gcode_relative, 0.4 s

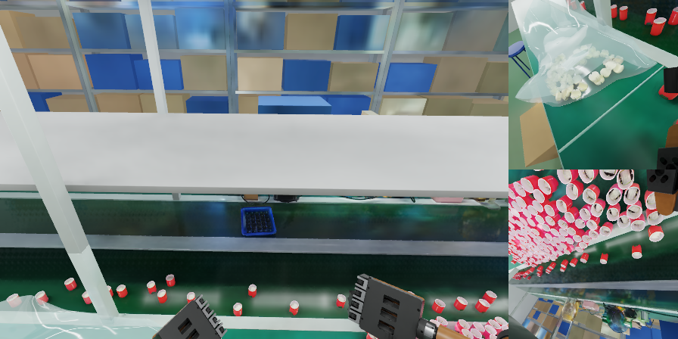R 529 -353 138, 44 -49 -75, -88 -38 -26, 47, tips -97 -76 147, -99 -120 154, -78 -141 150, -37 -90 43, -19 -109 35. L 457 167 81, 8 39 -92, 99 3 10, 10, tips -101 82 141, -96 114 144, -50 97 129, -37 91 42, -18 109 34. Base. Camera 90 3 837, 89 0 -45, 0 -100 1

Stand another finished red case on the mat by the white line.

T1 G91 G1 X0.0 Y0.0 Z0.0 A0.0 B0.0 C0.0 S45.5
T2 G91 G1 X-29.8 Y0.6 Z-37.3 A-0.4 B0.2 C0.5 S8.0
M100 (base) 0.0 0.0 0.2
